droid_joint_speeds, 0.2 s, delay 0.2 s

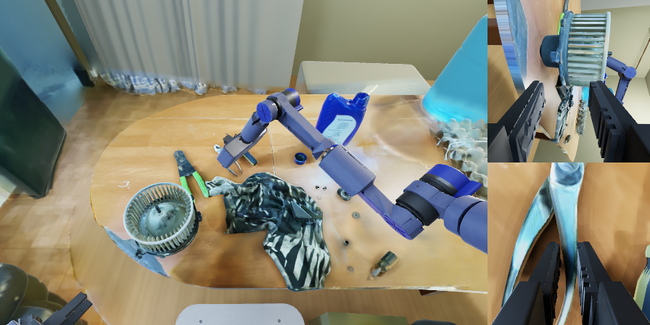R joints -25 98 47 -55 33 76 -8, 636 28 18, 28 31 -91, 74 -67 0, 10. L joints 142 104 -90 -139 -82 39 9, 202 295 110, 85 -48 -22, 19 -11 98, 26. Base. Head 0 52. Camera 133 0 612, 63 -1 -78, -1 -100 1

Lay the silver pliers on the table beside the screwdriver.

[0.00, 0.00, 0.00, 0.00, 0.00, 0.00, 0.00, 0.76, 0.00, 0.00, 0.00, 0.00, 0.00, 0.00, 0.00, 0.71, 0.000, 0.000, 0.00, 0.00, 0.00]
